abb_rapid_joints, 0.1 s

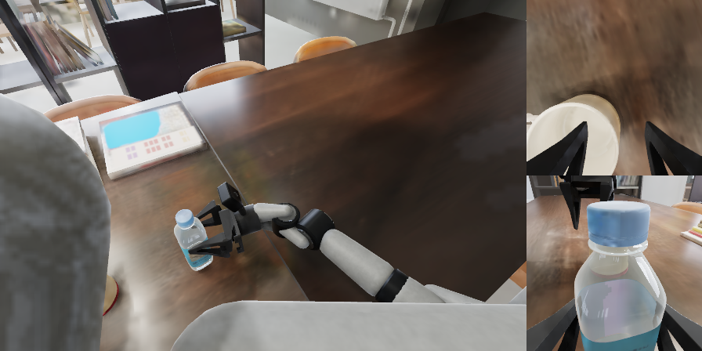R joints 0 17 -44 -103 6 -1 -65, 333 205 95, -34 94 -5, 94 34 1, 56. L joints -57 114 -92 -109 19 -24 -44, 214 380 107, 13 -46 -88, -96 -29 1, 45. Torso joints 570. Base. Camera 64 60 552, 69 1 -72, 1 -100 0
T_ROB_R: MoveAbsJ [-0.2,16.6,-43.7,-102.6,5.5,-1.0,-65.3], vmax, fine, tool0;
T_ROB_R: g_MoveTo 55.9;
T_ROB_L: MoveAbsJ [-56.8,113.9,-92.2,-108.8,18.7,-24.1,-43.7], vmax, fine, tool0;
T_ROB_L: g_MoveTo 45.2;
Set_torso [569.5];
Set_base [0.0,0.0,0.0];

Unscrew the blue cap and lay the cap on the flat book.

T_ROB_R: g_MoveTo 15.0;
T_ROB_L: MoveAbsJ [-60.0,116.9,-88.6,-111.5,20.9,-25.2,-51.8], vmax, fine, tool0;
T_ROB_L: g_MoveTo 60.7;
Set_base [-0.1,0.0,0.0];
